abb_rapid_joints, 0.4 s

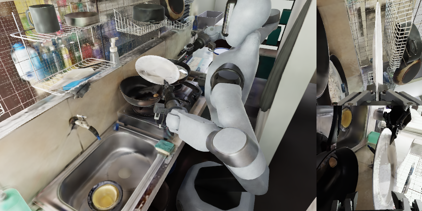R joints -23 -27 -8 135 -16 37 10, 332 -122 546, 40 86 -32, -16 41 90, 56. L joints 147 -20 -80 -142 -131 8 30, 319 97 501, 59 -80 14, -26 -2 97, 4. Camera -82 953 998, 37 -73 -57, -89 -46 0
T_ROB_R: MoveAbsJ [-22.8,-27.2,-8.2,134.6,-16.4,36.6,9.5], vmax, fine, tool0;
T_ROB_R: g_MoveTo 56.1;
T_ROB_L: MoveAbsJ [146.8,-20.5,-79.8,-141.5,-131.1,7.9,30.5], vmax, fine, tool0;
T_ROB_L: g_MoveTo 3.9;

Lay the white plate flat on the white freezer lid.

T_ROB_R: MoveAbsJ [-24.9,-11.7,-18.7,130.9,-32.8,29.2,23.2], vmax, fine, tool0;
T_ROB_R: g_MoveTo 35.5;
T_ROB_L: g_MoveTo 0.0;
